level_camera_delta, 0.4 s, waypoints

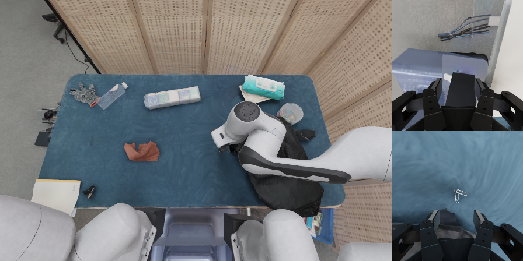R 148 770 232, 1 100 0, -40 0 92, 52. L -627 831 -102, 38 92 -10, 1 11 99, 50. Camera 851, 0 93 36, 100 0 0

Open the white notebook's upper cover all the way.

R500500500500500500501 L494512504501500501501
